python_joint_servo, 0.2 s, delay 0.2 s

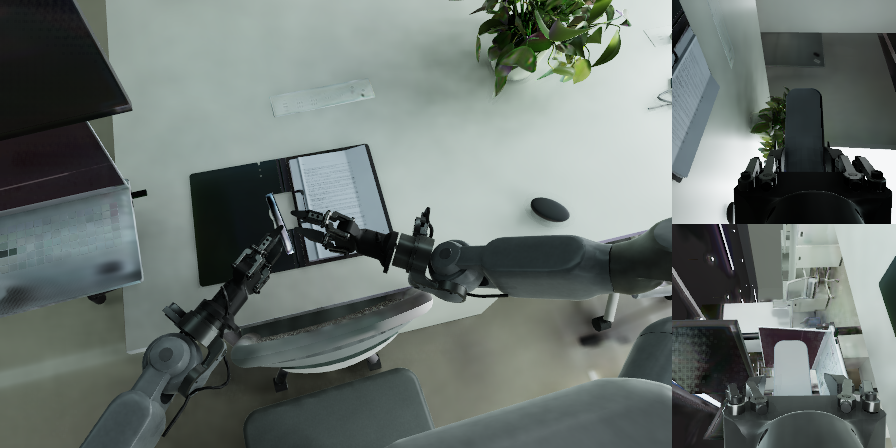R joints 11 33 -88 102 159 1 -37, 512 -9 287, 56 83 -2, -3 -1 -100, 68. L joints 50 -41 12 -105 -131 11 8, 491 28 290, 65 -76 -3, 6 1 100, 45. Camera 121 23 1092, 41 -11 -90, -27 -96 0
right.servo_j([0.186, 0.568, -1.534, 1.774, 2.777, 0.010, -0.652])
right.gripper.move(0.068)
left.servo_j([0.878, -0.714, 0.201, -1.836, -2.289, 0.197, 0.133])
left.gripper.move(0.045)

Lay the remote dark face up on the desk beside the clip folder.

right.servo_j([0.135, 0.606, -1.458, 1.756, 2.786, 0.026, -0.615])
right.gripper.move(0.064)
left.gripper.move(0.000)
